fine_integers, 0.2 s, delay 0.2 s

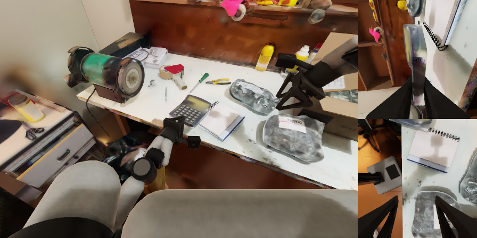R 418 -251 233, 18 38 -91, 91 -42 0, 61. L 470 51 94, 89 -44 -15, -14 7 -99, 18. Base. Camera 63 60 517, 70 0 -72, 0 -100 0
41795,-25117,23254,-24084,-15381,-5365,6134,46995,5103,9372,-10376,16790,-14324,1781,0,0,0

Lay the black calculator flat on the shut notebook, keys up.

41791,-25120,23246,-24060,-15393,-5334,6244,45093,209,10208,-9923,17445,-14623,0,6,9,5
